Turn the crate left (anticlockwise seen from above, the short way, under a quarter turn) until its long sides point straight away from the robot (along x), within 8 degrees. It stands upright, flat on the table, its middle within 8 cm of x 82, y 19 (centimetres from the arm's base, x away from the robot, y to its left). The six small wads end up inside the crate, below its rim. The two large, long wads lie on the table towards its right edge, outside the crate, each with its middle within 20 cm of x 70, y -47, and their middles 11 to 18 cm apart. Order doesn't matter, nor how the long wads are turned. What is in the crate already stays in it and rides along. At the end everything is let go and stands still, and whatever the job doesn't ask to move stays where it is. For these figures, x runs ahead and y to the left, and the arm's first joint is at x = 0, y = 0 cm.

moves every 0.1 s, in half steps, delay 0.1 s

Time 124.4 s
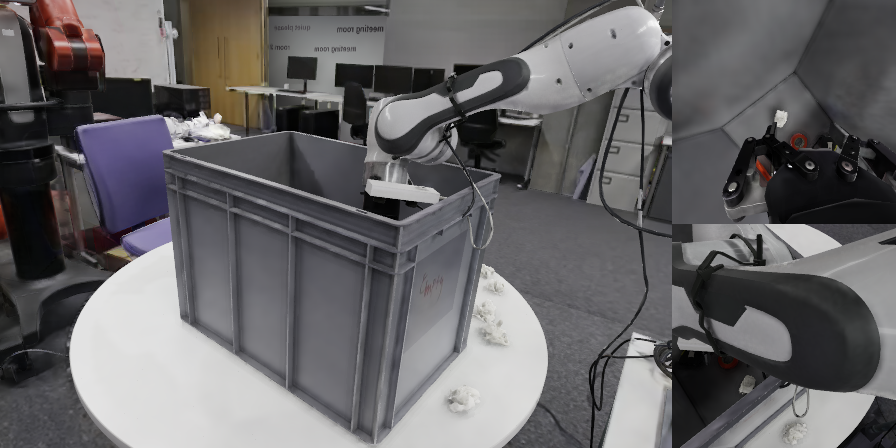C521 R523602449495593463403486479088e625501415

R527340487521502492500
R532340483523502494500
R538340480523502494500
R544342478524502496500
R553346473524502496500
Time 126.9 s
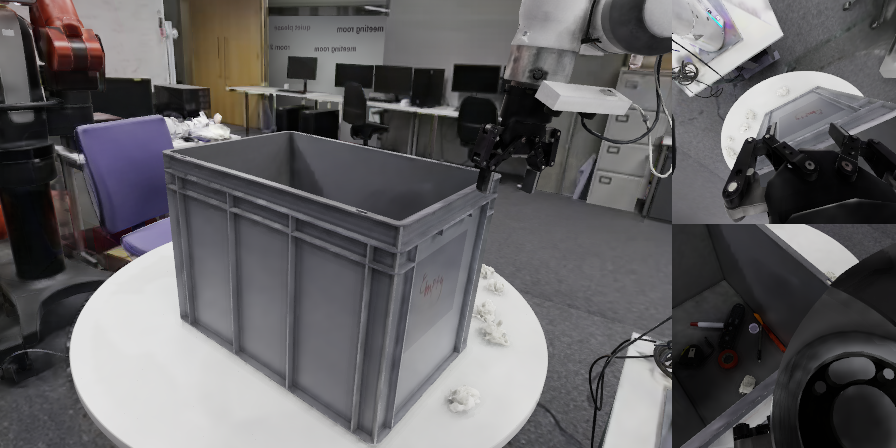C521 R569554420494600500409494460088e692485400

R521574496511498507500
R518584498511498507500
R514568499511498507500
R510570499511496507500
R508574501511496507500
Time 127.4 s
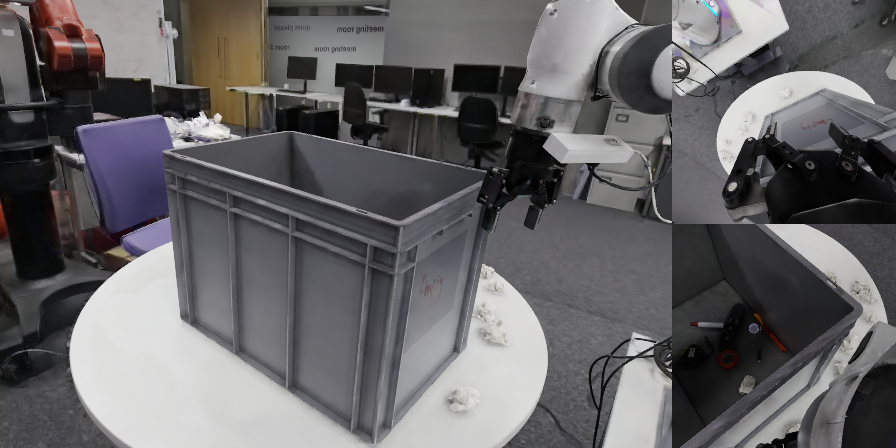C521 R572567419493600503410494457088e696486400

R508584503509496507500
R506566503509496507500
R504570504507496507500
R499574508507496507500
R499588512508494505500
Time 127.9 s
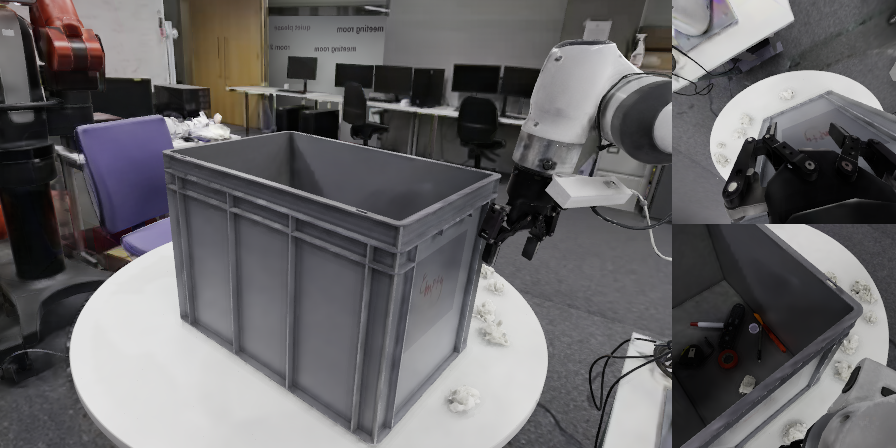C521 R574582418490599505411494454088e695486400

R497572512508496505500
R495576512508494503500
R493580513508494505500
R493590513508492505500
R495574514508494505500
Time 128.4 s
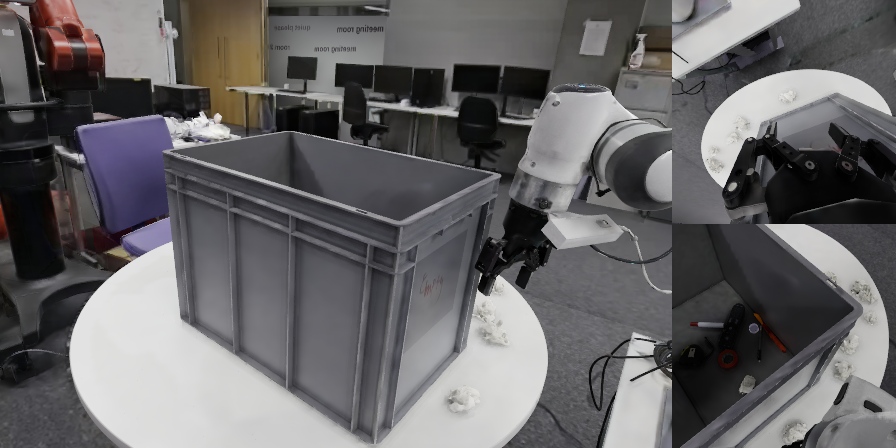C521 R575595419489599507413493452088e691485400

R495576514506494503500
R490578515506494503500
R490588517506492505500
R490574517506492503500
R492580517506492503500
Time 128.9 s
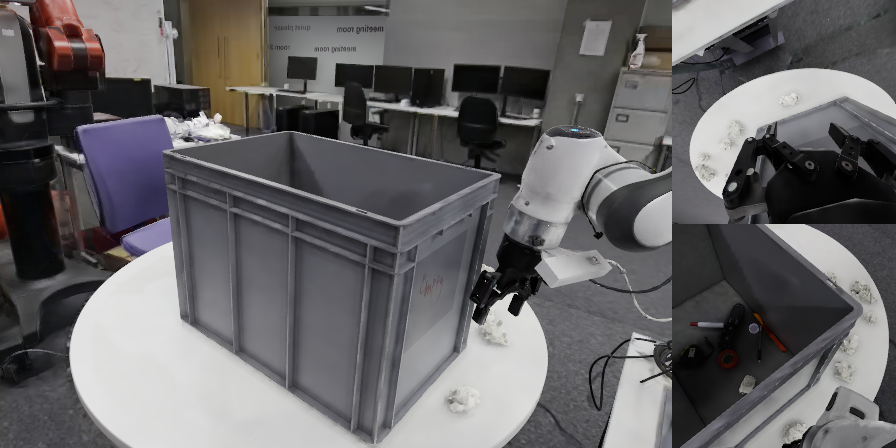C521 R575611420487599508414493449088e680483401

R490582517506492503500
R488592517506490505500
R490574515504492504500
R491576513504492502500
R489570513504492502500
